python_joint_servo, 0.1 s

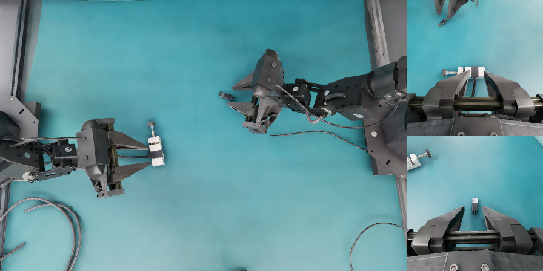R joints -10 14 55 15 -33 -6, 95 -75 31, 26 76 -59, 95 -33 0, 35. L joints -22 2 65 -46 -36 21, -44 124 60, 14 -81 -57, -99 -16 -1, 27. Camera -127 -3 673, 20 0 -98, -2 -100 0
right.servo_j([-0.175, 0.237, 0.968, 0.256, -0.577, -0.111])
right.gripper.move(0.035)
left.servo_j([-0.382, 0.033, 1.127, -0.804, -0.635, 0.365])
left.gripper.move(0.027)

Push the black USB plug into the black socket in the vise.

right.servo_j([-0.181, 0.283, 0.946, 0.237, -0.598, -0.086])
right.gripper.move(0.034)
left.servo_j([-0.360, 0.056, 1.115, -0.778, -0.638, 0.347])
left.gripper.move(0.026)
